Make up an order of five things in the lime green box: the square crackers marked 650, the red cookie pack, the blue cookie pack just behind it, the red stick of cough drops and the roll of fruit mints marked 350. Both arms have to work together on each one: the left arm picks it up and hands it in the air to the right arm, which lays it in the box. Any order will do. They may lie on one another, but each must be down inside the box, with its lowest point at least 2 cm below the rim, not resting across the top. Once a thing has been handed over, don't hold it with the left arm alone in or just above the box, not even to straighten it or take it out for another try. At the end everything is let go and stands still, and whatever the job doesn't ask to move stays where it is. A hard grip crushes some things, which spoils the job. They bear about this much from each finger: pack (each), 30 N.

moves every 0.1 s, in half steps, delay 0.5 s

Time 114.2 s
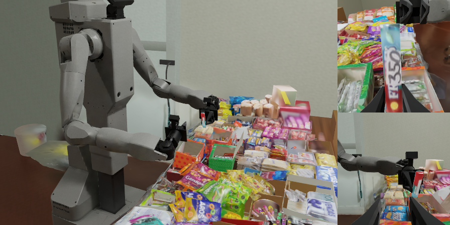C520 R515652637533474591594499466035e395662623 L541666666465514407406502535021e482660792 E500540

R500506504e493486470 L452496460481502510500
R499502494 L477502483491500505500
R502498492
R502504504 L509504504
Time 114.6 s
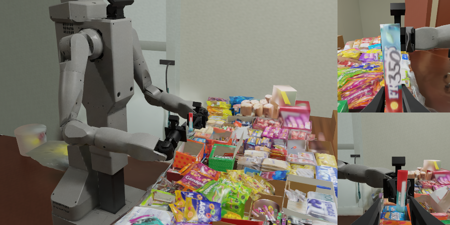C520 R515652635534474591594499465035e393660620 L526663653466488407406501535021e469668782 E500540

R500506504 L508502502
R500506504 L505502502
R499504503 L504502503
L503502501
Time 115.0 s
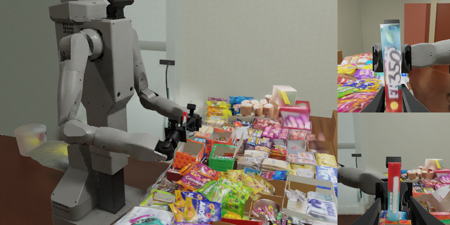C520 R515653636533475591594499465035e393658617 L518661646466475409406500535021e462671775 E500540

R499504498
R500504500
R501504502
R500504500
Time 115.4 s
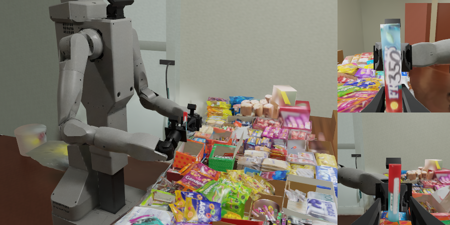C520 R515653636533475591594499465035e393658616 L518661646466475409406500535021e462671775 E500540

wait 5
R500504500
hold
L500504500
L500504500
L500504500
L500504500
L500504500
L500504500
L500504500
R503504510 L500504500
R508504519 L500504500
R514506538502500504500 L500504500
R519504553 L500504500
R517506557502498504500e508508507 L500504500
R515506549e509506504 L500504500
R509504525501498502495
